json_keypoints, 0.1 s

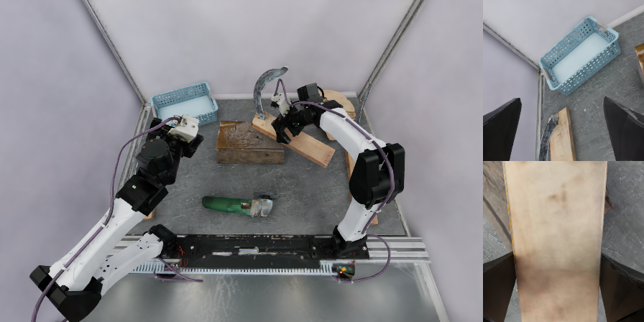R 416 -128 150, 38 52 -77, 82 -58 1, 81. L 299 240 325, 99 -1 -10, -6 -84 -54, 86. Camera -113 13 855, 49 3 -87, 1 -100 -3
{"right": {"points": [371.1, -190.9, 241.6, 375.0, -99.2, 149.5, 457.1, -157.4, 150.0]}, "left": {"points": [179.3, 240.5, 337.3, 295.5, 195.4, 296.4, 301.9, 284.1, 354.0]}}

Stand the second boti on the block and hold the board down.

{"right": {"points": [388.6, -156.6, 258.1, 386.1, -72.0, 167.9, 442.0, -93.5, 166.1]}, "left": {"points": [182.5, 214.3, 363.7, 303.0, 171.6, 334.2, 302.0, 259.8, 393.0]}}
